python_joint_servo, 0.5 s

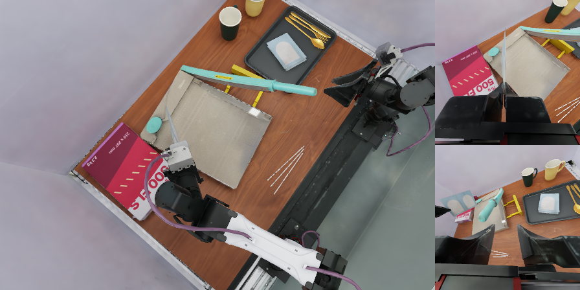R joints 69 47 49 -28 62 45, 214 -142 279, 98 7 -21, -2 -93 -36, 54. L joints 13 87 75 -25 38 25, 422 302 232, 75 -46 -48, -53 -85 0, 1. Camera 268 330 954, 14 -18 -97, -78 -62 0
right.servo_j([1.198, 0.821, 0.850, -0.488, 1.089, 0.790])
right.gripper.move(0.054)
left.servo_j([0.227, 1.518, 1.303, -0.435, 0.664, 0.434])
left.gripper.move(0.001)

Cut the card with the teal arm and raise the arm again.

right.servo_j([1.277, 1.057, 1.069, -0.438, 1.063, 0.377])
right.gripper.move(0.055)
left.servo_j([0.202, 1.652, 1.363, -0.468, 0.778, 0.042])
left.gripper.move(0.000)
